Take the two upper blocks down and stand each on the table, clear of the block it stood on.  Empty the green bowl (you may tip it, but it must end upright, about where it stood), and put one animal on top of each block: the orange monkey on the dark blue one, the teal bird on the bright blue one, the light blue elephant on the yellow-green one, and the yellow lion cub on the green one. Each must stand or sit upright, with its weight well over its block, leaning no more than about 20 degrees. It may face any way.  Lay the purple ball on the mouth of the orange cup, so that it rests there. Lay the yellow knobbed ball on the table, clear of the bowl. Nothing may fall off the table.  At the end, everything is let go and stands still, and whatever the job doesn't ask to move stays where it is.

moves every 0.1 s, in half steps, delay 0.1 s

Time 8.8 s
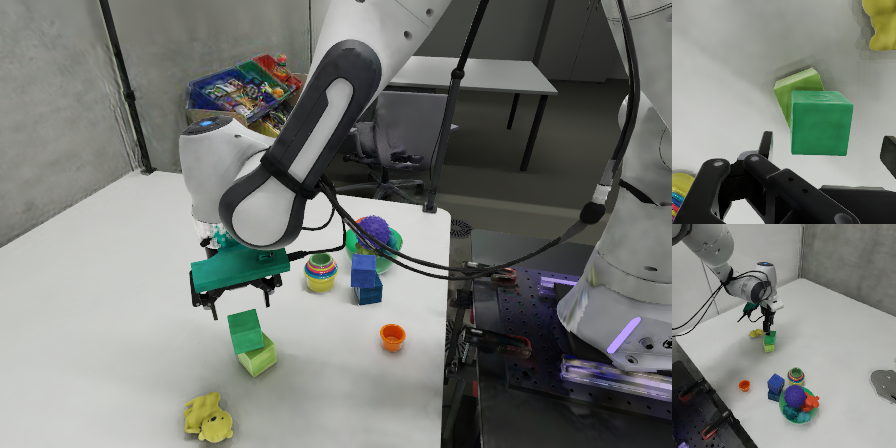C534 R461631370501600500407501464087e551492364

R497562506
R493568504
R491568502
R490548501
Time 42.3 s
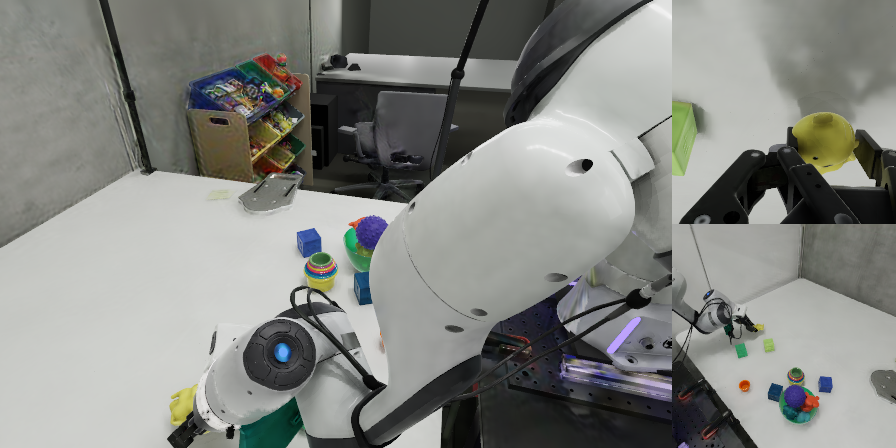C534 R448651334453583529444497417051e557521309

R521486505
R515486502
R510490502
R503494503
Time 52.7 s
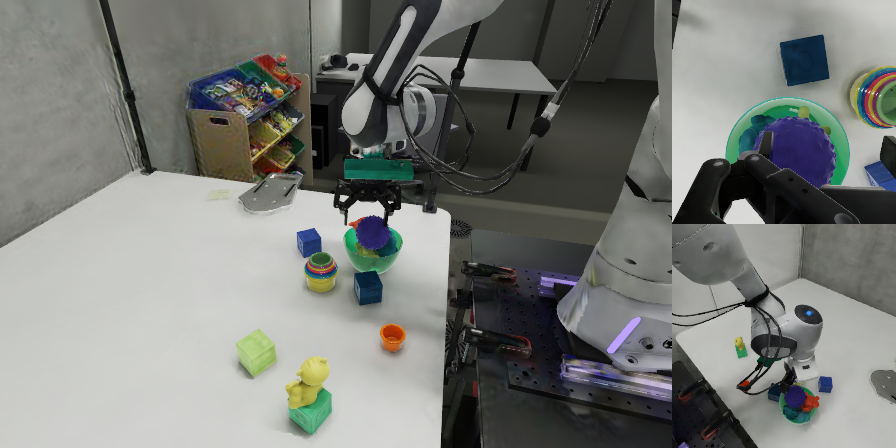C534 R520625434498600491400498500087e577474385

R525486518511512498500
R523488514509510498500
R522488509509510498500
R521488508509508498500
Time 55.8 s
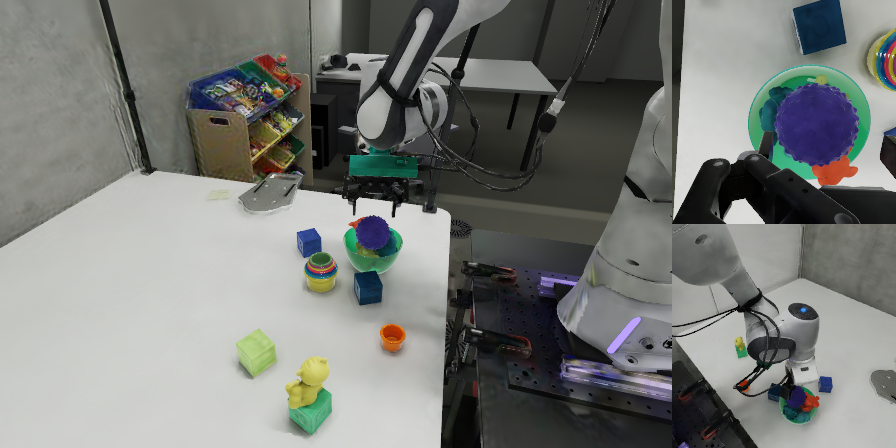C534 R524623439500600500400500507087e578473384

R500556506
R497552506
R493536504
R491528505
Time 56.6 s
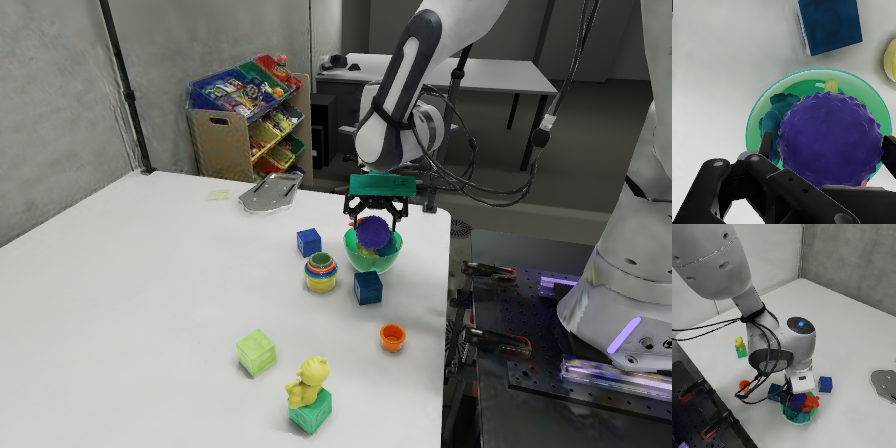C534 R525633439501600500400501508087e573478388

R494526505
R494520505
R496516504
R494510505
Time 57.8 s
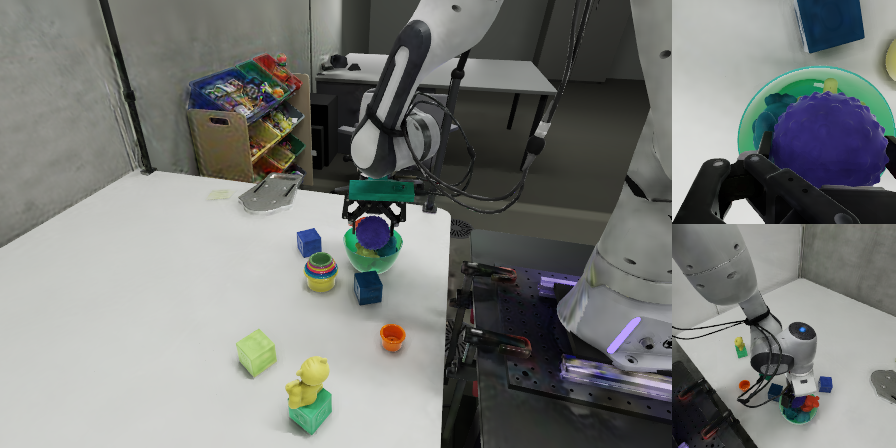C534 R524636440500600500400500507087e570480390

hold
R501500499500500500460
R501500499500502500460
R501500499500502500460
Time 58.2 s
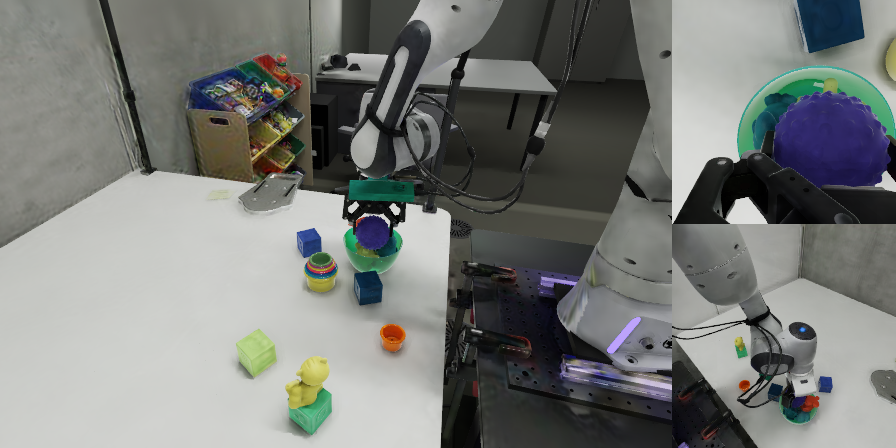C534 R524636440500600500400500507075e570480390

R503502497501500499460
R503502497501500499460
R503502497501500499460
R501486499
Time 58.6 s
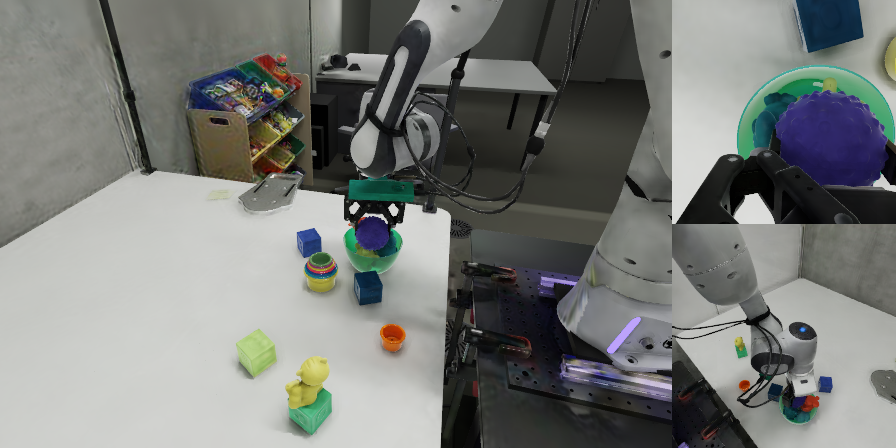C534 R524636440500600500400500507074e571480389

R501472499
R501442499
R503410497
R503416497
R505434493
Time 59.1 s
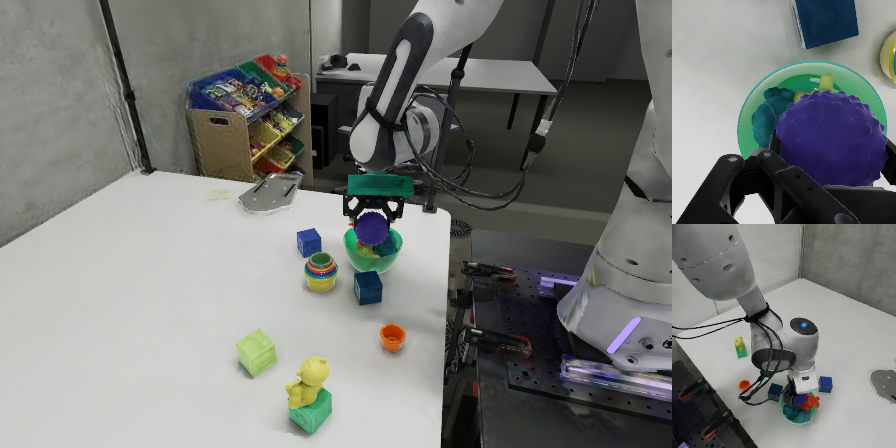C534 R523630441500600500400500506074e572478387

R510458488
R516478488
R515486489
R513486491
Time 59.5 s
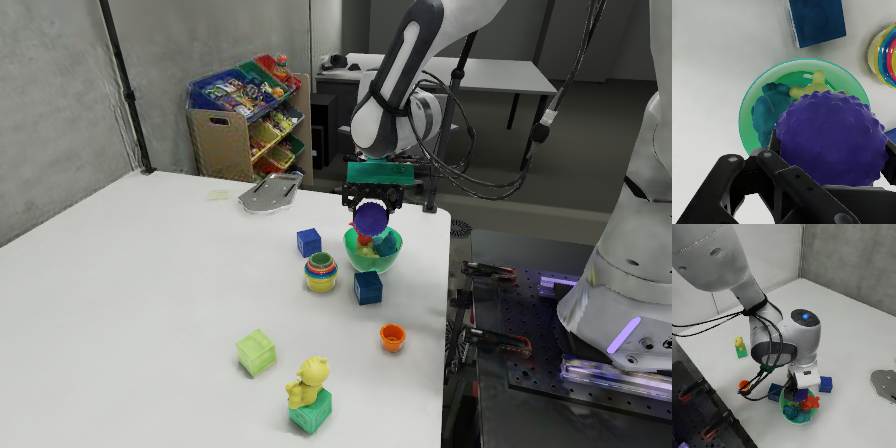C534 R523627441500600500400500506074e575475385

R507484493
R504486496
R503490497
R501496499
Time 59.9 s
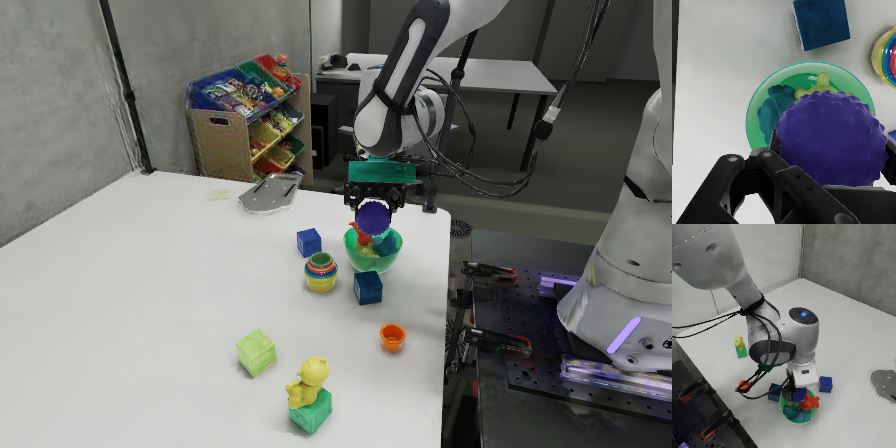C534 R524625440500600500400500507074e577474384

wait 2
R499504501
R499504501
R499504501
R499502501
R499502501
R497502503
R497502503
R502506476503510497490
R506510448507518496490
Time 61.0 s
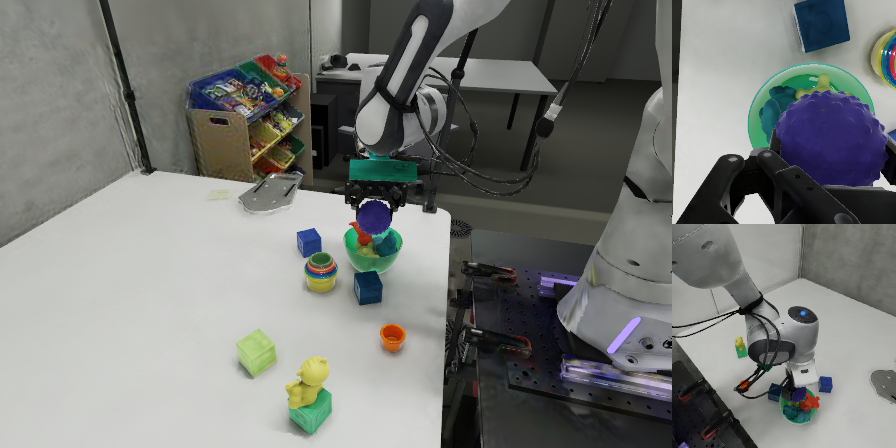C534 R525625439501600501400501510074e577473382

R509514421512526495490
R510514407516530496490
R511510406517530498490
R514506409517530498490
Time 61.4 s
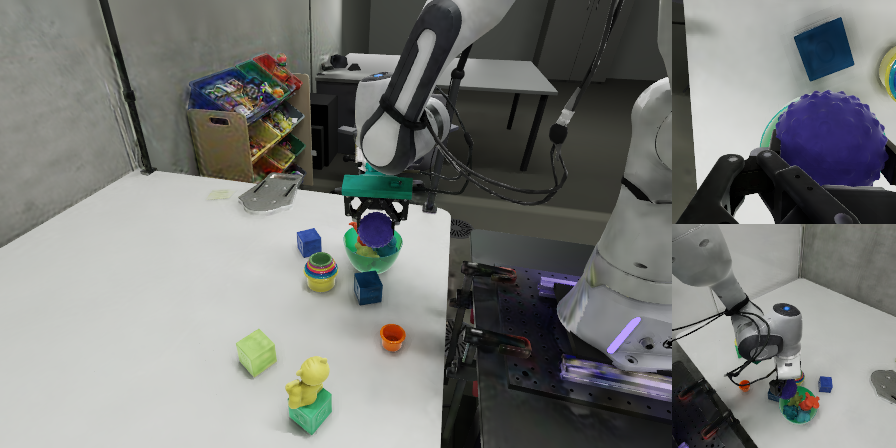C534 R526629425507600507403505524074e574473375

R515502410517532498490
R514500414516532499490
R512502413516532499490
R514502411516532499490
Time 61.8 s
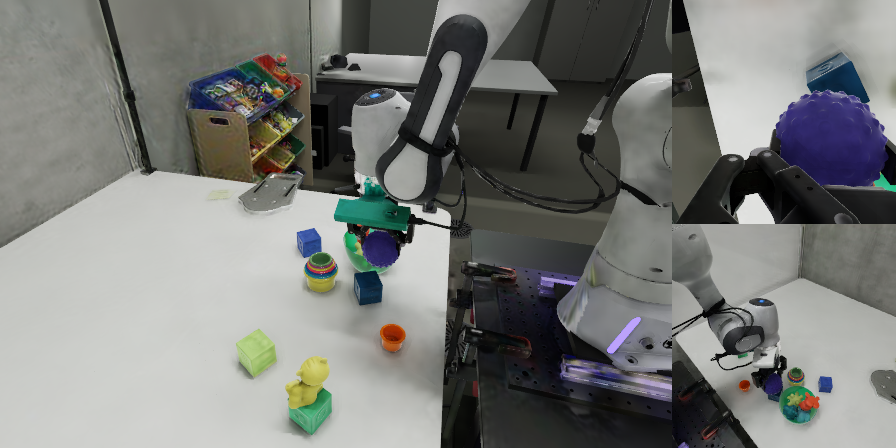C534 R528630413512598513408506538074e573472365

R512504416516530499490
R514506414516530499490
R514510414514532498490
R515510421514532495490
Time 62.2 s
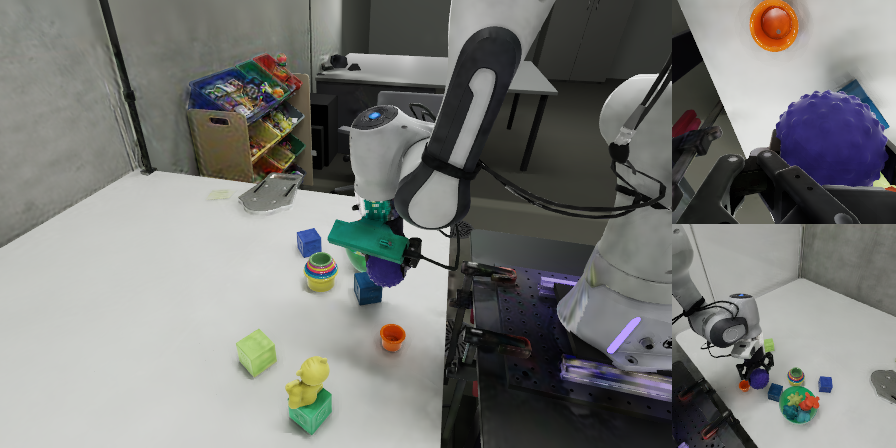C534 R530631398515597518415504552074e574472355

R513518423516532494490
R510520431514530495490
R508522441513526496490
R503520456511522498490
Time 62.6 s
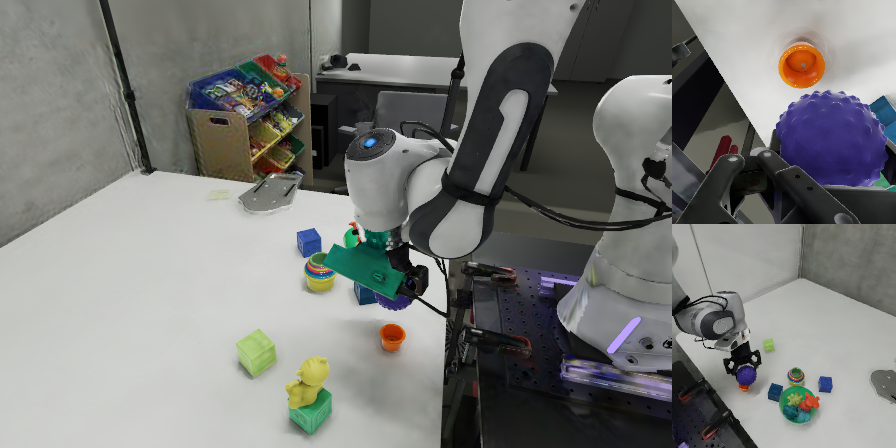C534 R532633385521595523423502564074e574473346

R497528476507516499490
R492532488504510499490
R489536497501506499490
R487534501
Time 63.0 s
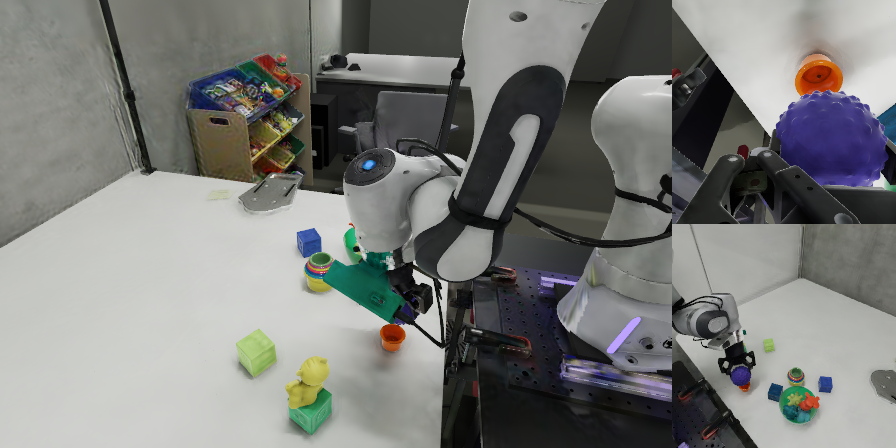C534 R534637382524594525427501568074e572476341

R486532502
R484530501
R483530499
R483530499498502504490
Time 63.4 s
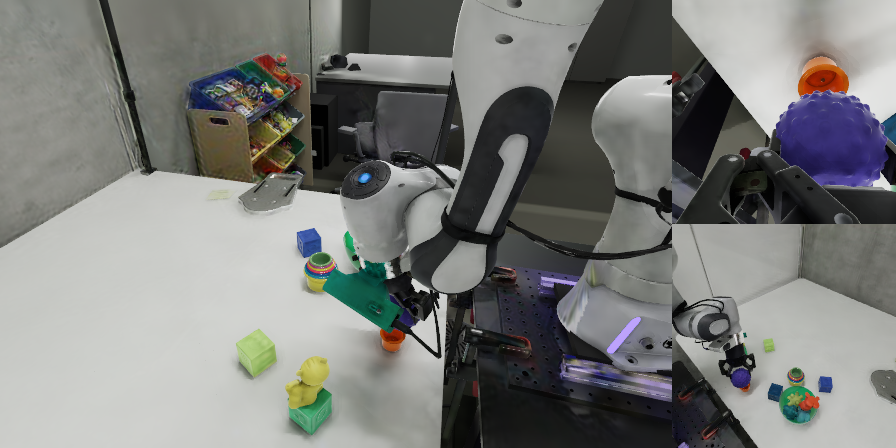C534 R534640381525593525428501569074e569478340

R483528499
R483522502
R483516502
R483512502
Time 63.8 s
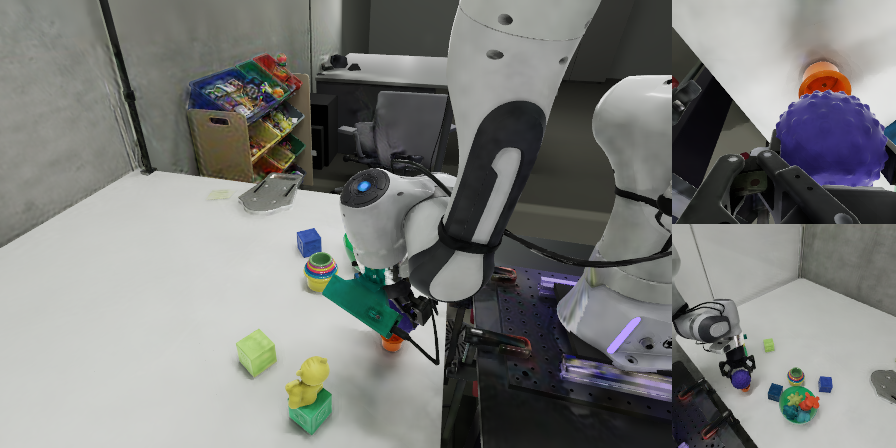C534 R534642382526593526428501569074e567480339

R483510499
R485510498
R487508501
R491506502
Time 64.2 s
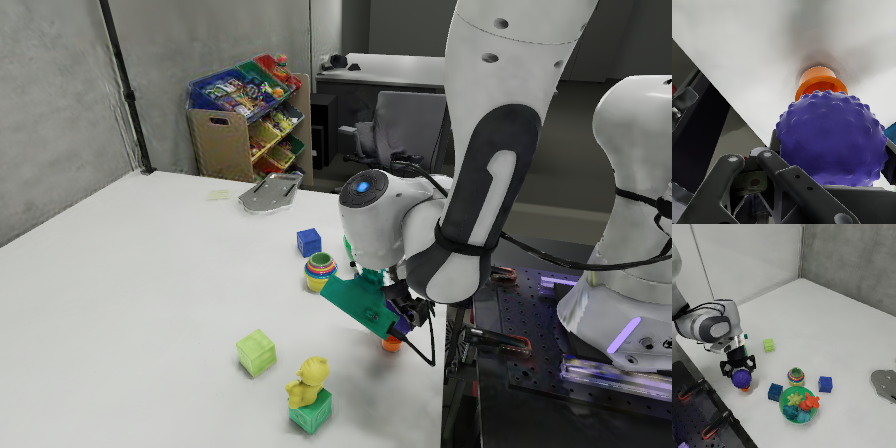C534 R533643381524594525429500570074e566481339

R497504503
hold
hold
hold
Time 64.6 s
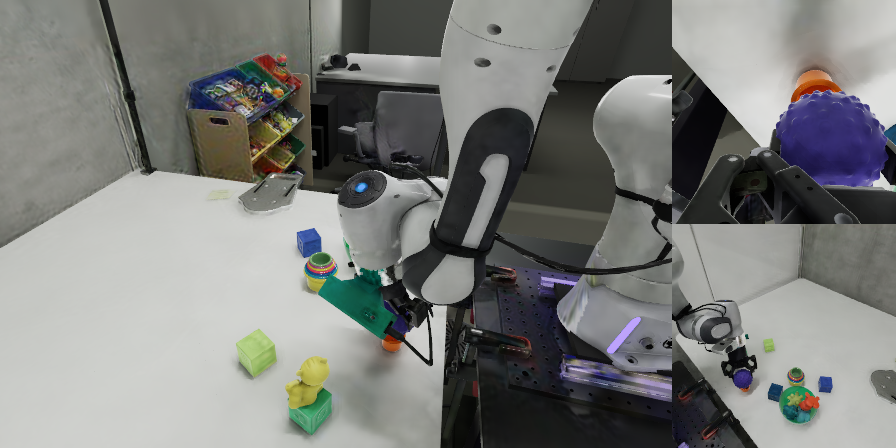C534 R532643382524594524428500570074e565481339

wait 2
R500508497
R500520497
R501526499
R501530501
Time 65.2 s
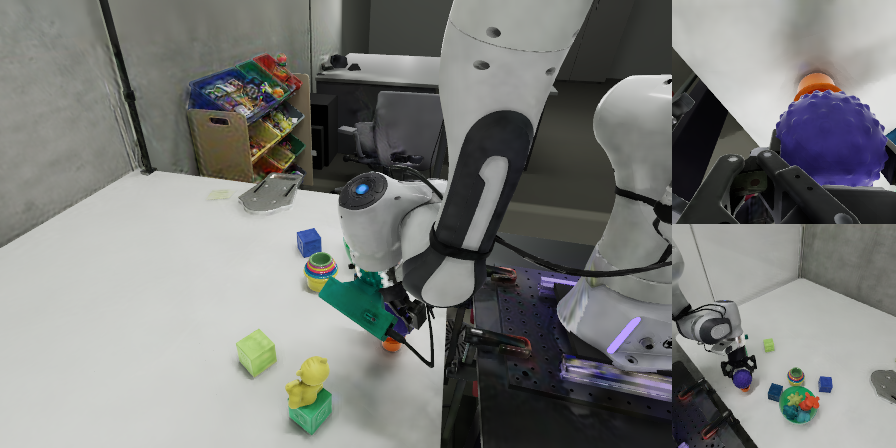C534 R532645381524594524428501570074e564483339

R500522503
R498514504
R497508503
R497504503
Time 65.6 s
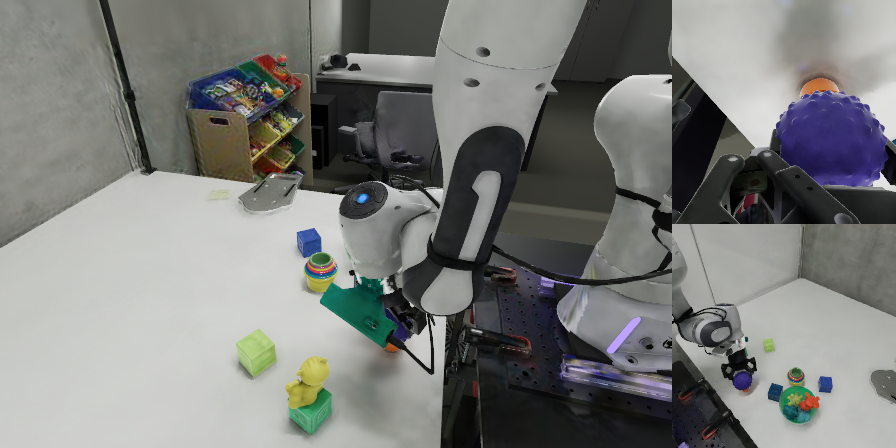C534 R533647381524594524428501569074e562484339

R497504503500502500514
R497504503500502500513
R499502501501502499513
R499502501501500499508
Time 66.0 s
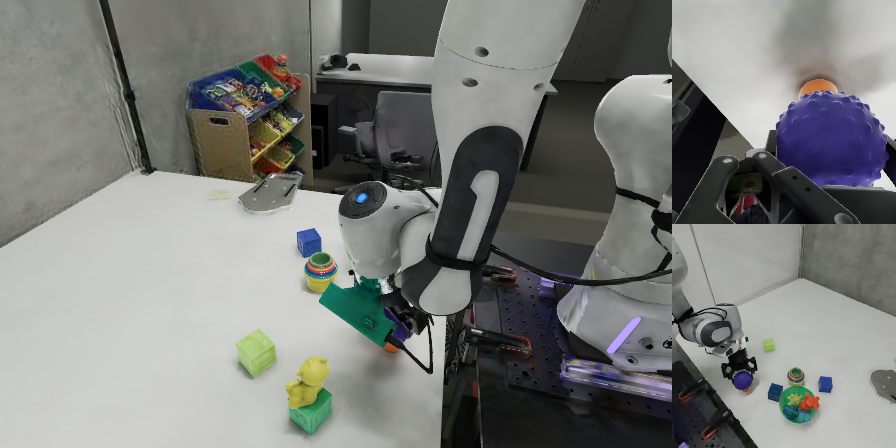C534 R532647381524594524428500570087e562484339

R497486497
R495470491
R488434484
R484400477
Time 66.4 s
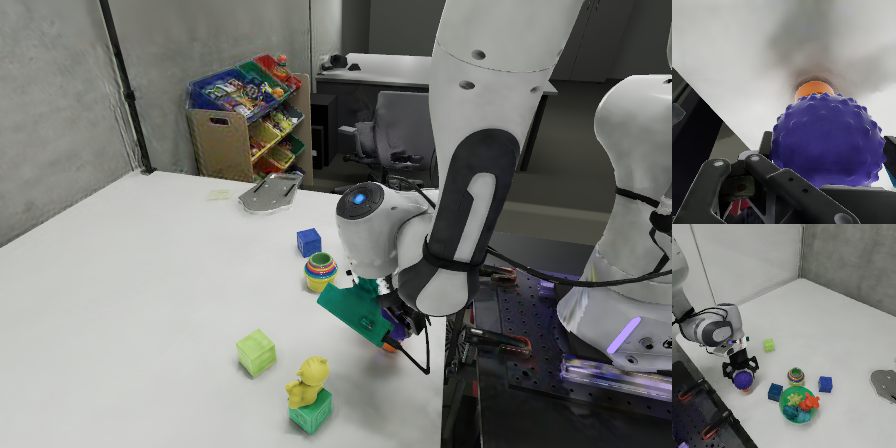C534 R531646381524594525428500569087e564483339

R487378507494506508500
R493370539488512519500
R511394566483516523500
R527420573479516525500
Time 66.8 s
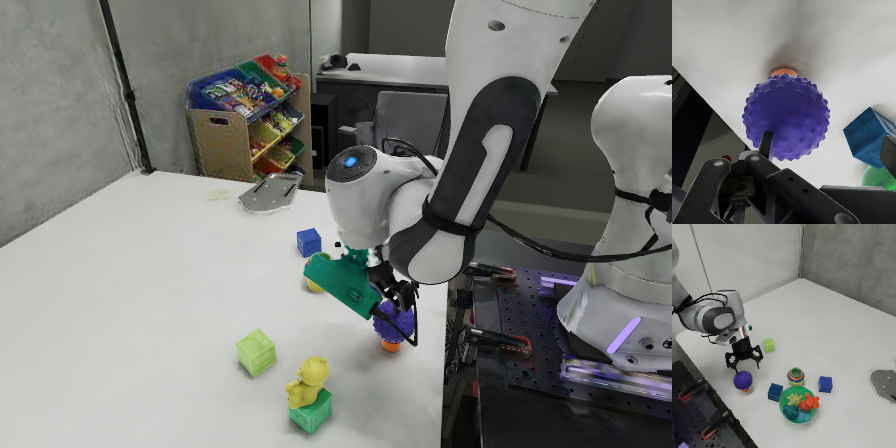C534 R524631388518595524430495571087e572476343

R527444568476512524500
R522462542482506519500
R516472545482506519500
R509480549484506521500
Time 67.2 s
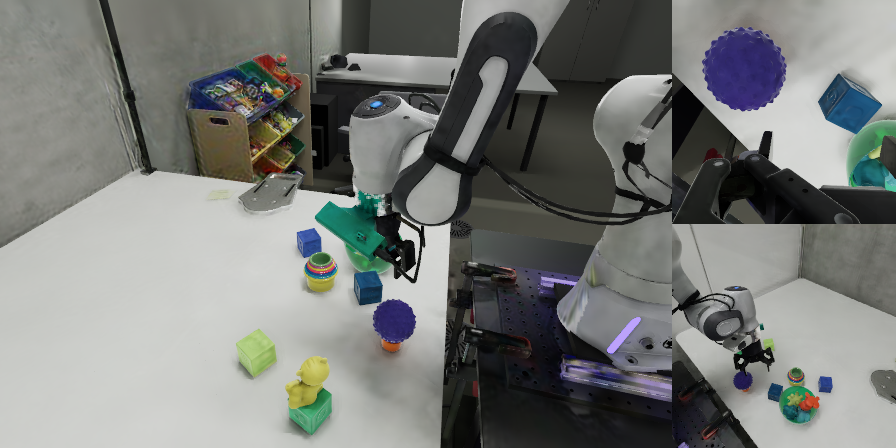C534 R526625401509598517435493576087e578470355

R507484561482506525500
R508486547486506521500
R506486551486506521500
R499486552485506522500
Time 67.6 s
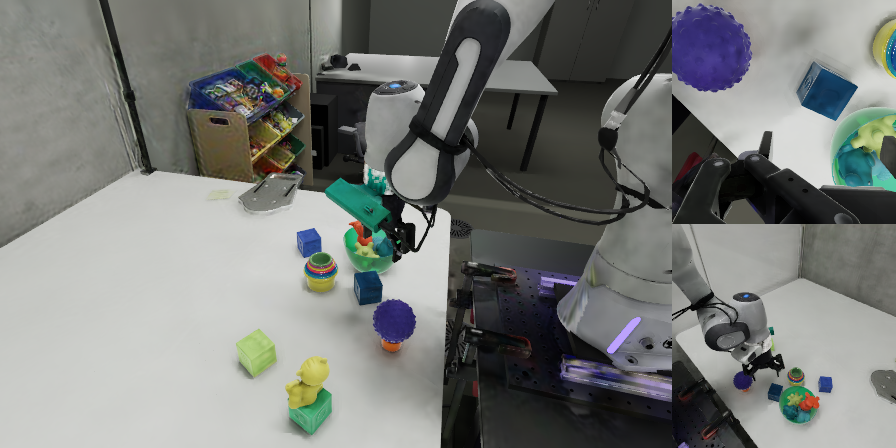C534 R527625412500599511439491579087e579469364

R496486564485506525500
R495484554488504519500
R492484562489504521500
R489486565489506521500
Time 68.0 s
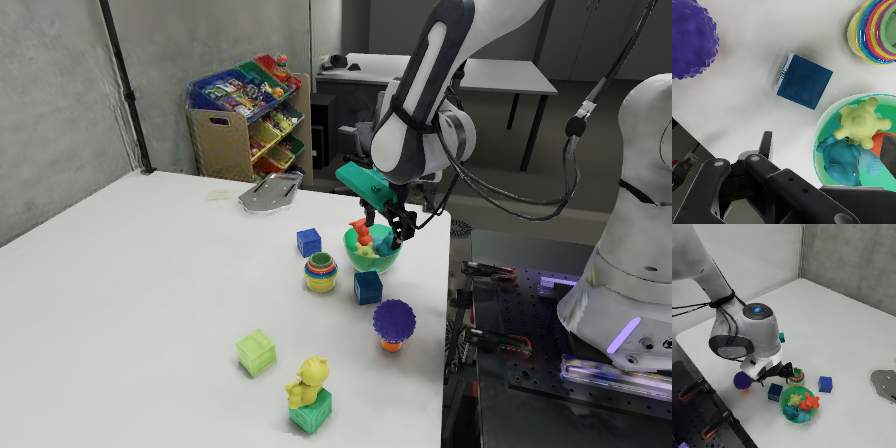C534 R527624424489599504444490582087e580469374

R487488574488506525500
R490492560489504518500
R490502563488504516500
R489510565486506518500
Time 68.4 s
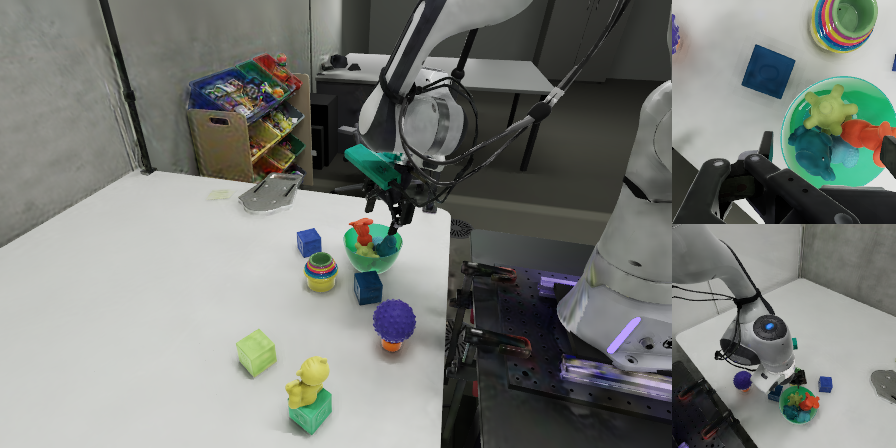C534 R527623434479598502448488585087e581470381

R486514570486506521500
R488514560488504516500
R488516555489504515495
R485516543490502512495
